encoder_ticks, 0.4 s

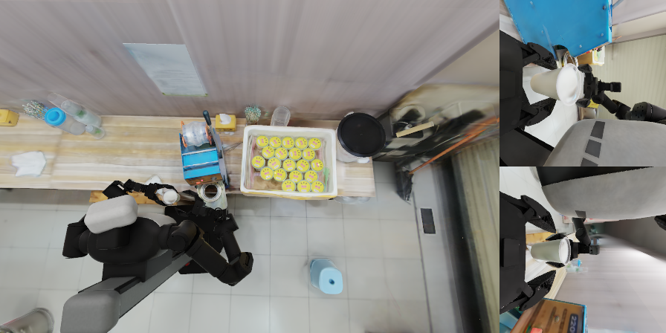R joints 65 -44 -9 -132 -27 -31 42, 179 -100 294, 39 92 0, 92 -39 0, 92. L joints -2 36 -31 -133 12 26 -69, 191 -70 249, -34 -89 -31, -94 35 1, 68. Camera 90 -529 1456, 22 0 -98, -5 -100 -1
2793,1549,1942,545,1741,1698,2530,92,2024,2461,1692,539,2186,2346,1263,68

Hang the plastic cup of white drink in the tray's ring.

2793,1549,1942,545,1741,1698,2530,92,2009,2429,1644,526,2156,2377,1286,64
